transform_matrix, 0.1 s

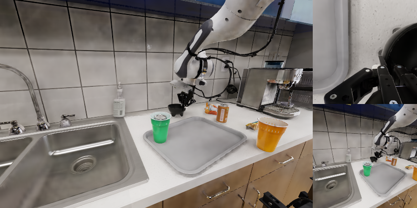R 762 -13 61, 19 7 -98, 92 33 20, 6. Camera 83 388 332, 91 -30 -30, -31 -95 0
matrix: -0.333 0.924 0.190 0.762 0.943 0.326 0.067 -0.013 0.000 0.201 -0.980 0.061; gripper: 0.006

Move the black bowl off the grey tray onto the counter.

matrix: -0.325 0.924 0.201 0.768 0.946 0.317 0.071 -0.010 0.001 0.213 -0.977 0.053; gripper: 0.004
